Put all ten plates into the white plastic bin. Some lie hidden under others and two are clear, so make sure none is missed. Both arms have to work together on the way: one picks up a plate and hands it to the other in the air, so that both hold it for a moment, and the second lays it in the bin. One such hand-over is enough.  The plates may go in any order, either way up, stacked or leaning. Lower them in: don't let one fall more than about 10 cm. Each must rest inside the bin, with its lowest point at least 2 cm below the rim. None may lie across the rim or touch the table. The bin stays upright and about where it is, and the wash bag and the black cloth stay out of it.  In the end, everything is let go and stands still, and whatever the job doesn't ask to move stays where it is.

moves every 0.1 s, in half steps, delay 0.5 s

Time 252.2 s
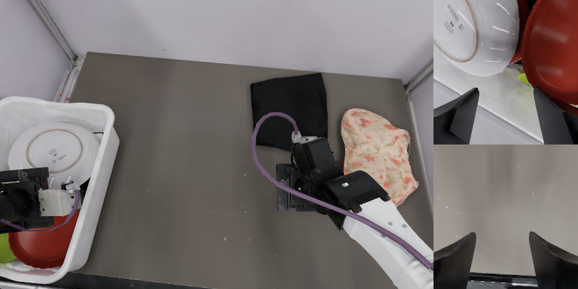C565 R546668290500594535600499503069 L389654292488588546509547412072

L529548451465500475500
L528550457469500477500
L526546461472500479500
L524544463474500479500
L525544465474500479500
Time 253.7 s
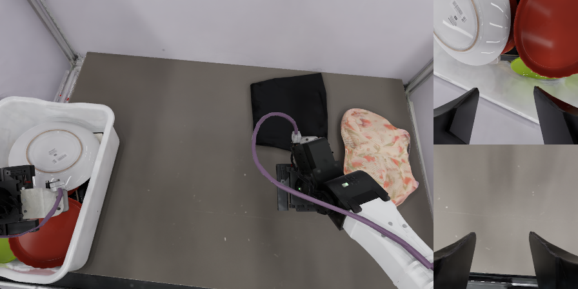C565 R546668290500594535600499503069 L392644286496593536512537408072

hold
hold
hold
hold
hold
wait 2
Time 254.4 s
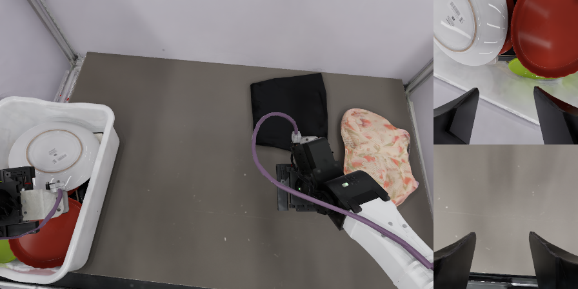C565 R546668290500594535600499503069 L392644286496593536512537408072

hold
hold
hold
hold
hold
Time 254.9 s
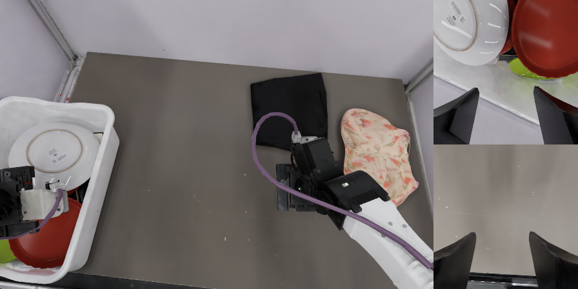C565 R546668290500594535600499503069 L392644286496593537512537408072

done
